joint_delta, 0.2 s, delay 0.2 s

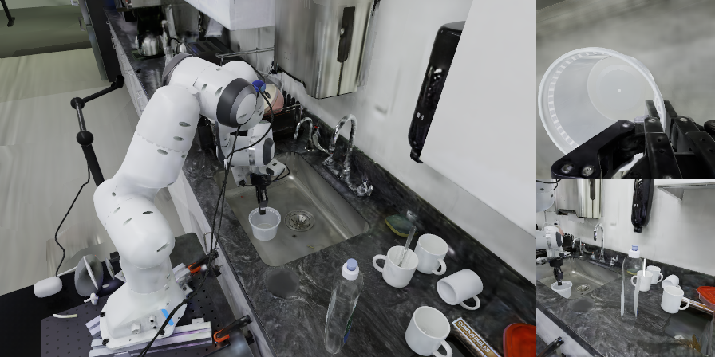R joints 12 32 19 -123 -30 139 70, 434 253 64, -8 -23 -97, 26 94 -24, 6. Camera 17 -608 949, 36 71 -61, 89 -45 1

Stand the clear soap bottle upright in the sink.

R506506497509491498513552
